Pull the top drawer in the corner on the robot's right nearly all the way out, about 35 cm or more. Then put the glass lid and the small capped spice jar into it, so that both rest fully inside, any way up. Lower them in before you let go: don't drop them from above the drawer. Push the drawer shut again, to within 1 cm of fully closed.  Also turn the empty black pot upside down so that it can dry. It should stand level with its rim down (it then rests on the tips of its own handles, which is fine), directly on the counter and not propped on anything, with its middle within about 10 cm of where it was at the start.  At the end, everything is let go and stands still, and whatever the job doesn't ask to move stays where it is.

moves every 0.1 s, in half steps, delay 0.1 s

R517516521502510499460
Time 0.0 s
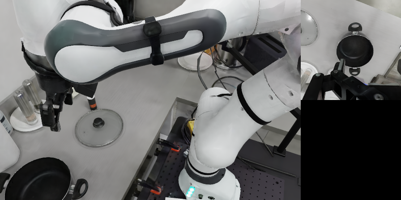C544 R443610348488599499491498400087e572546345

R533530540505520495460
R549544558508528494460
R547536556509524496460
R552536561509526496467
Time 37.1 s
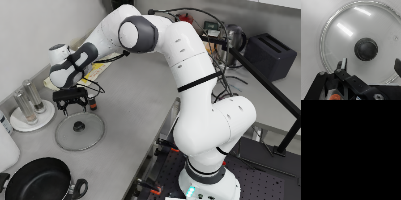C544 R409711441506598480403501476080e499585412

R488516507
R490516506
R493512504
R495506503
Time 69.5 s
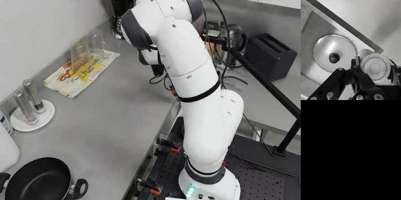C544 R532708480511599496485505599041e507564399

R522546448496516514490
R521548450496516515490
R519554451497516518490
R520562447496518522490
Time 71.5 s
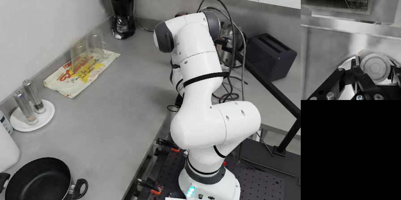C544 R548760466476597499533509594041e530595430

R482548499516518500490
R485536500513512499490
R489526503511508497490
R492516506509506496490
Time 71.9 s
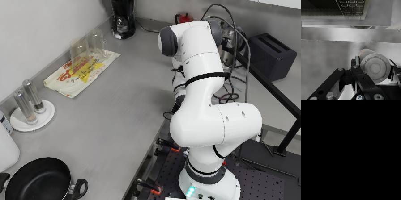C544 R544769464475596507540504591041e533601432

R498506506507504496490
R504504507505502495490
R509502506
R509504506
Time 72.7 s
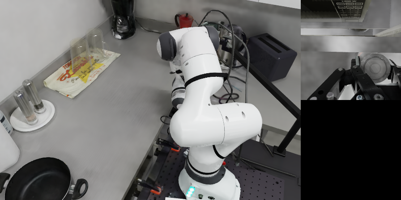C544 R542774465475596510542501591041e532606434

R510500501
R510500501499500496517
R510500501499500496517
R511500499499500496517
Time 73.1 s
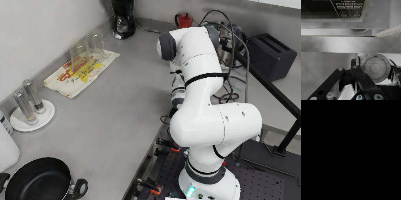C544 R542774465475596511542501591046e532607434

R511498499499500496511
R509494498
R504492501
R502490501
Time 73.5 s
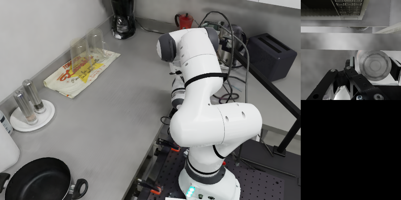C544 R543775465477597510542500591058e532608434

R500492500
R500492500
R498492499
R498492499
R498492499
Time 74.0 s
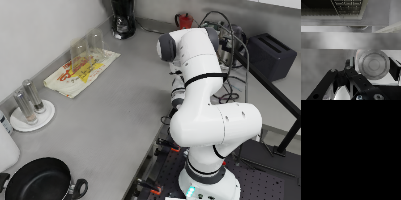C544 R544774465477597510542500591058e532607434

R499494498
R499494496
R500496494
R500498494
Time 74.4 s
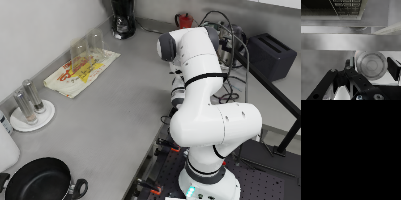C544 R543774466477597510541500591058e532607434

R499498496
hold
hold
hold
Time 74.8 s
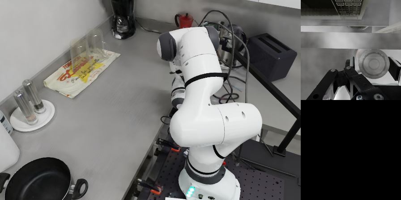C544 R543774465477597510541500591058e532606434

hold
R507466496493492496500
R517432492484482492500
R516408494483476479495
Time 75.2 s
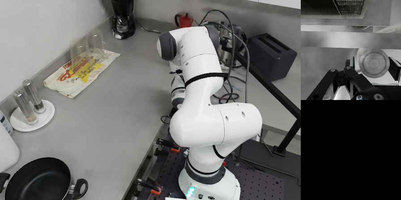C544 R544771464477597506538503593058e531603432

R511396499488472468495
R496404499496472460490
R485416496500470454494
R485428496504470452490
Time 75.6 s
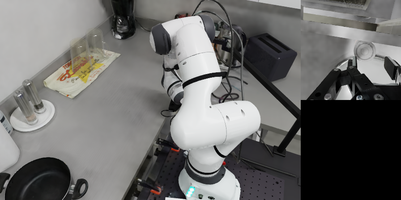C544 R545758466493600499525502597046e521594427

R490436499505468450494
R495436505507468450488
R497436510507470450493
R498434514509470451488
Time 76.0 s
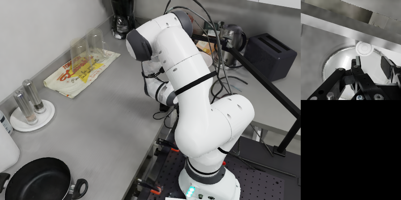C544 R542748465517599502509497600034e501591415

R498434516509470451494
R488432499505474448487
R475428483502478445491
R465436466500492454487
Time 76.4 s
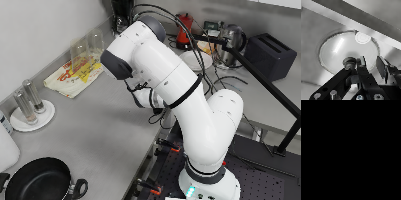C544 R540739463538592506495496600019e482593397

R458446456499502465494
R457454451498510475500
R470466472498510483500
R468468471497514489500
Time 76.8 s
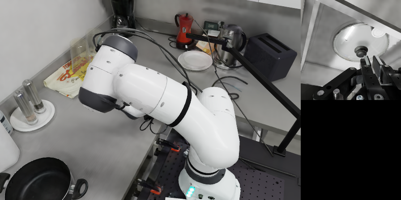C544 R534733451552585502498499600013e470596376

R462470465495518495500
R450470454495522497500
R449474466497516497500
R441472458496516499492
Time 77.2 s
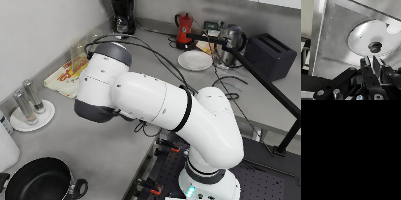C544 R531731442556583492509503600013e468596367

R435470450496518499492
R429468440494522500494
R435470456496518501500
R434472452495520503500
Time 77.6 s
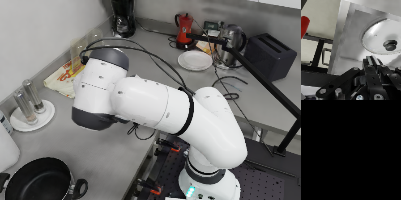C544 R526729432558580484519506598004e468594361

R433476447495522505500
R427476438493526504490
R436478459497518505495
R442506470500524515500
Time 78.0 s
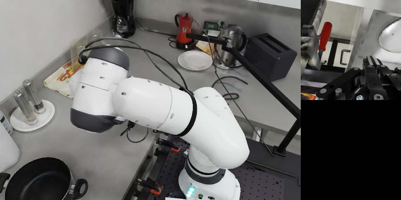C544 R520727422556578474531510595000e469591358

R448536476502532523500
R452564477502540533500
R455582484502542538500
R455584498506540541500
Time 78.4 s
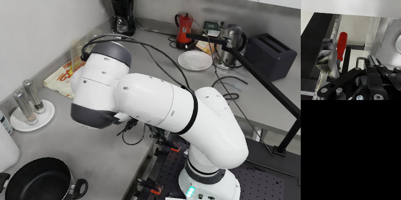C544 R518734414544583465547513587000e470590363

R455576507506534539500
R455564515507526535500
R455542523507516527500
R454534525508510523500
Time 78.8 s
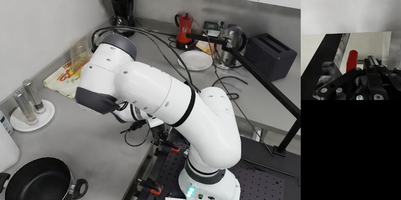C544 R517745411526587459559519578000e471592374

R456532526509508521500
R458532524509508519500
R464530526508508519500
R468528529508506517500
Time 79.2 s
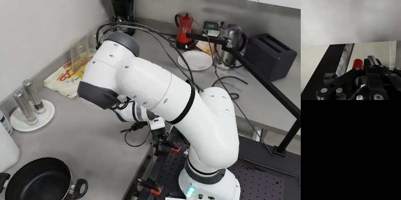C544 R515748409518589458563522574000e472593378

R471528532508506517500
R473530532509504515500
R475530531509504515500
R477526531507502512500
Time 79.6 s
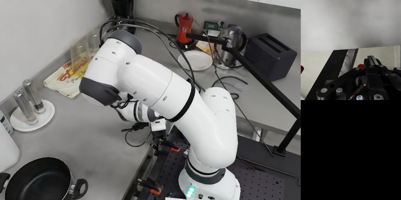C544 R514750408512590458566524571000e473593381

R479522534508498510500
R480518536508496508500
R480518536509496506500
R481516534509496506500
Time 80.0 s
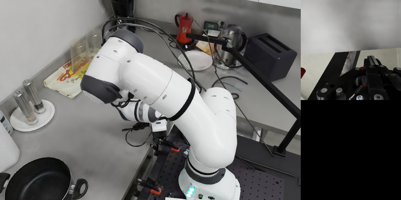C544 R513751408510590457567526570000e473593383

R483516535509496506500
R486514529507496504500
R493510519
R499506510
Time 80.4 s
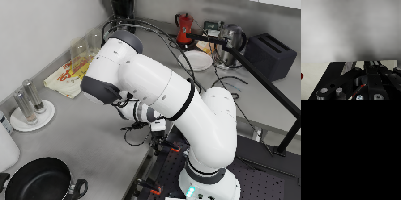C544 R511753412509592461565525572000e473594383

R501502504
hold
hold
hold
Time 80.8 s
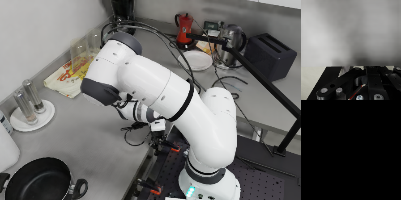C544 R511753413509592461564524573000e472596383

hold
R512500526506494500500
R525502554513488497500
R535504573518484496500
R542506585520482495500
R548508600524478494500
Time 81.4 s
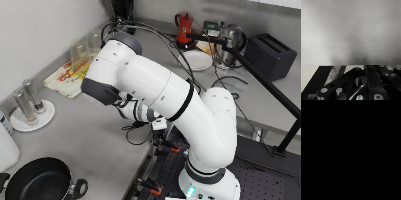C544 R514753418512594467560520578000e472596384

R553510613527478493500
R557510622529476493500
R557512622529476493500
R554512618527476493500
